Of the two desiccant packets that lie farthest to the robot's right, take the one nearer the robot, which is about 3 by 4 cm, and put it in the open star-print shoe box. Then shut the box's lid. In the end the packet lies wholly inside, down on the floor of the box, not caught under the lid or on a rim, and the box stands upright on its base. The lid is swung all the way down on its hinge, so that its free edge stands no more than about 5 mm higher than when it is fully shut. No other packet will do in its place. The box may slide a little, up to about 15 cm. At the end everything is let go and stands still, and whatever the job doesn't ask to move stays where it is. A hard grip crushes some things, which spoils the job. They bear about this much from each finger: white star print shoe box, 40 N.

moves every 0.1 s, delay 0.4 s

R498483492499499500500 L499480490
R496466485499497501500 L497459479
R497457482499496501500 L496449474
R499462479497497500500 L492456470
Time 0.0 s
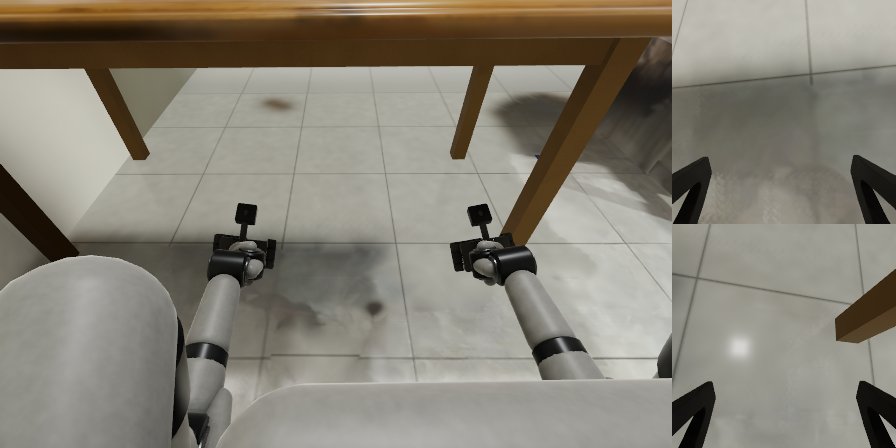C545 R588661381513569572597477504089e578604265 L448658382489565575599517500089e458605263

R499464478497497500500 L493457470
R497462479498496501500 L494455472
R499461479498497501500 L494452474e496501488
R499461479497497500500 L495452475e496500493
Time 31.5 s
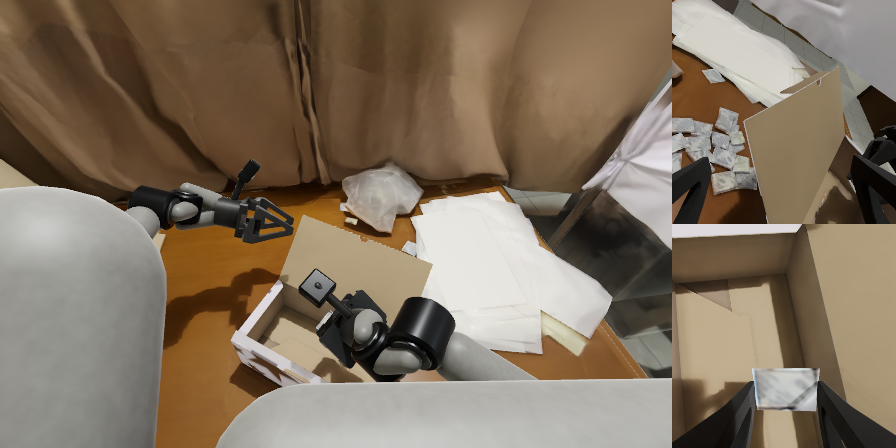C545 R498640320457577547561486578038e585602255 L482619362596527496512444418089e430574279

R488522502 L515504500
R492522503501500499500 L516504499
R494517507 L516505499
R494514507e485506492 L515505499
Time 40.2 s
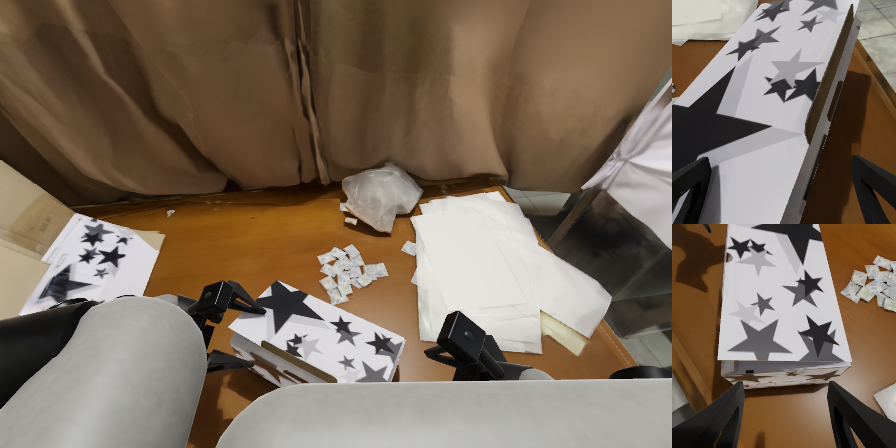C545 R531622293432562541552500586052e621533253 L469635311585553496493504400089e409551251

L499501500
hold
L498500501
L498500501
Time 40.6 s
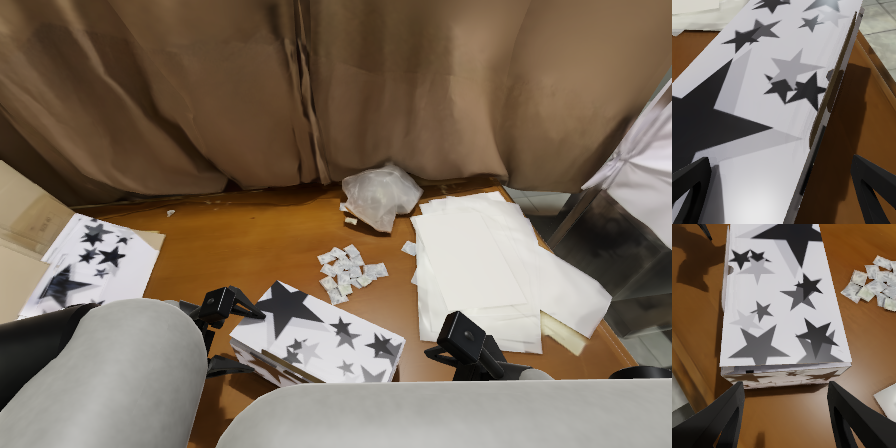C545 R531622293432562541552500586052e621533253 L469638311584554496494503400089e409552250

L498500501
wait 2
L499501500
L500502500
L500502500
L501502499
L500503499
L500504499
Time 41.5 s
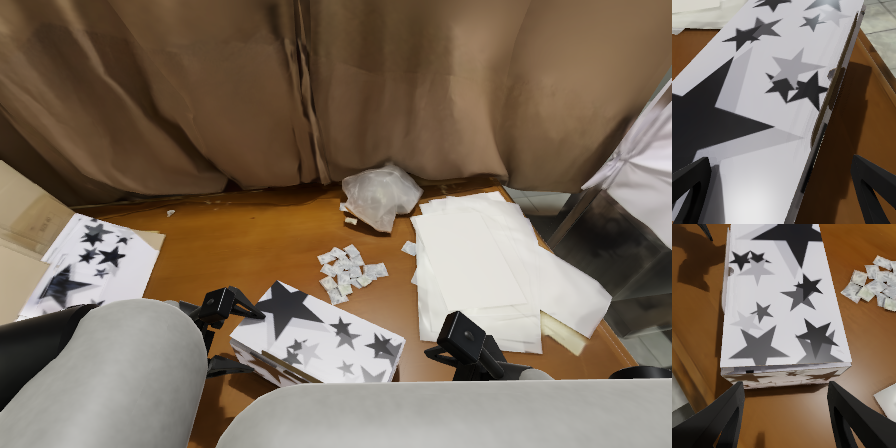C545 R531622293432562541552500586052e621533253 L468638311584554497494504400089e409553250

L500504499
L500503498
L500503498
L499503498
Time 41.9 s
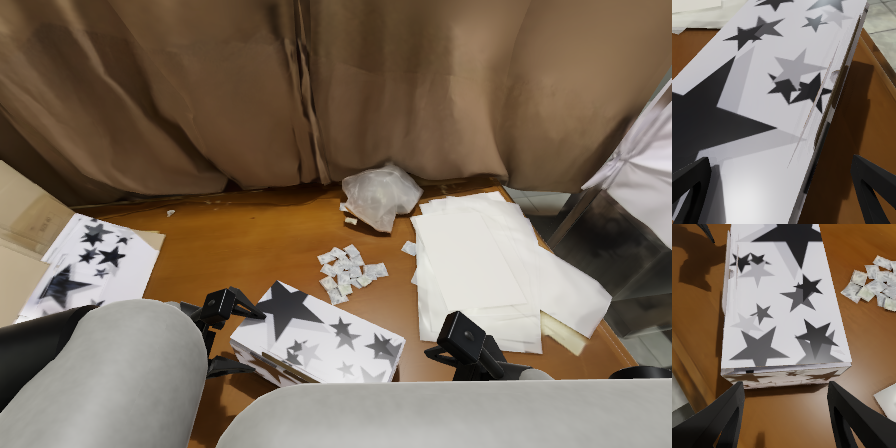C545 R531622293432562541552500586052e621533253 L469639311584554498494504400089e409554249

L500503498
L500504498
L500500500500500500500
L500500500
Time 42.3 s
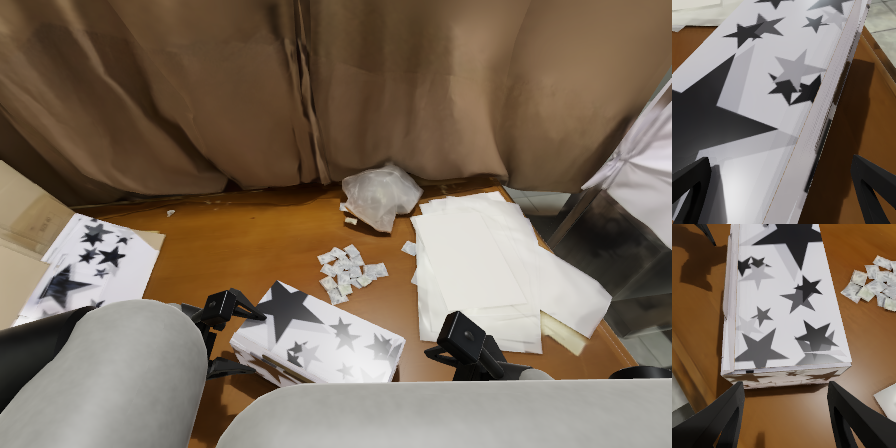C545 R531622293432562541552500586052e621533253 L469640311584554498494504400089e410556249

hold
hold
L493489499
L486478500
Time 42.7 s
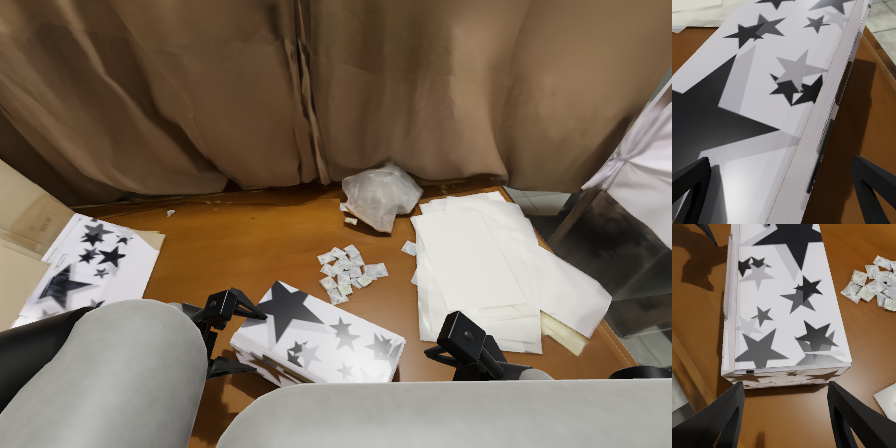C545 R531622293432562541552500586052e621533253 L469640312584554498494505400089e410556249

L478466502
L476459503
L483471504
L493488504
L501496502
L502499500
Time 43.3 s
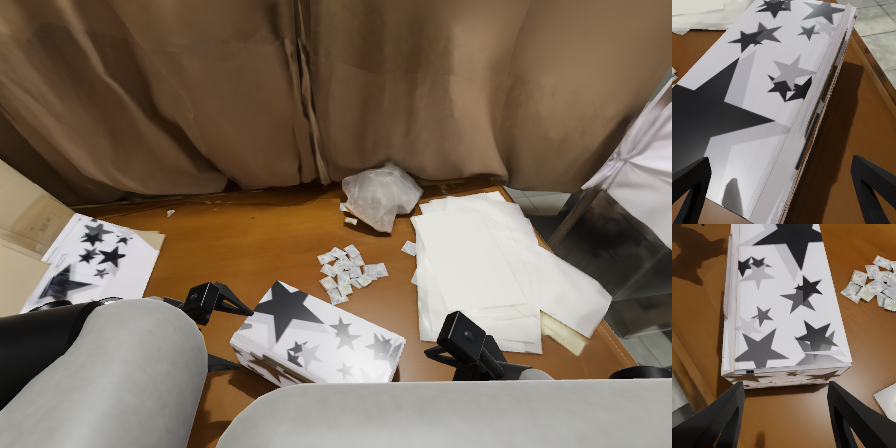C545 R531622293432562541552500586052e621533253 L463633311584554497495503400089e409546252

L502499500
L502498500
L502499500
hold
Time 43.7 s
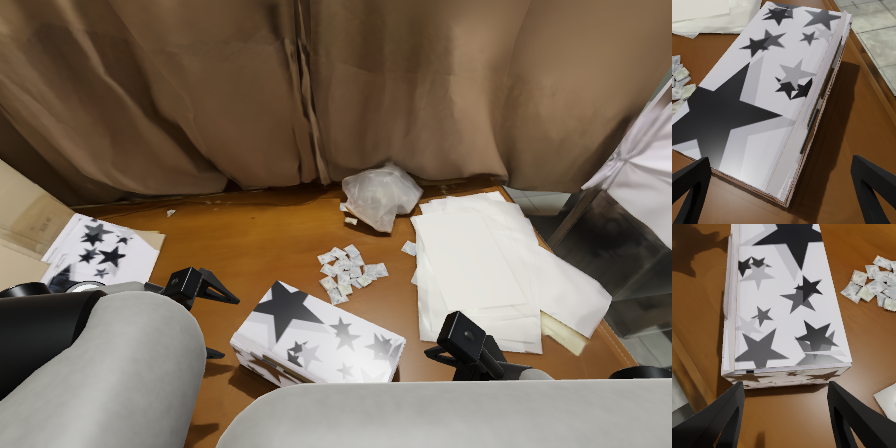C545 R531622293432562541552500586052e621533253 L459627312583556497494504400089e409538254

hold
hold
hold
hold
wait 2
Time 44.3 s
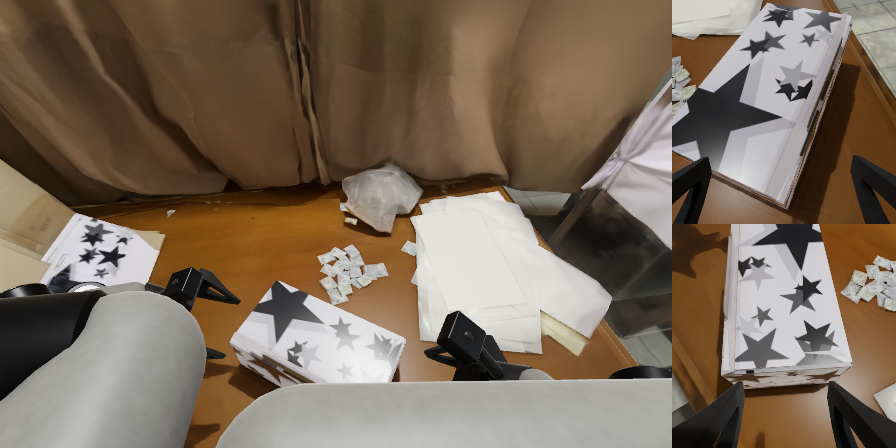C545 R531622293432562541552500586052e621533253 L459627312583555497494504400089e409539254

hold
hold
hold
hold
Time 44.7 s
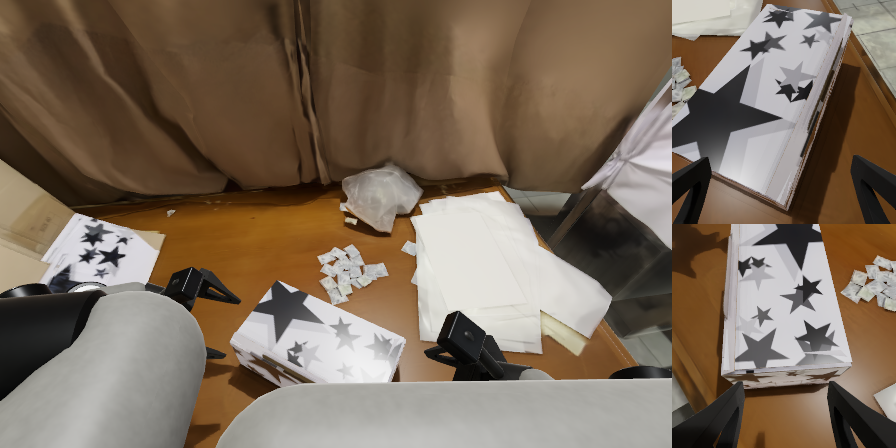C545 R531622293432562541552500586052e621533253 L460627312583555498494505400089e409539254

hold
hold
hold
hold
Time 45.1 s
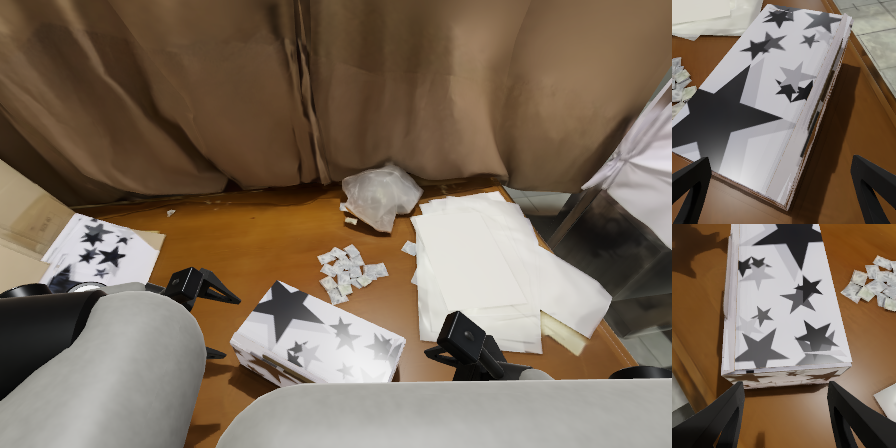C545 R531622293432562541552500586052e621533253 L460627312584555498494505400089e409539254

done
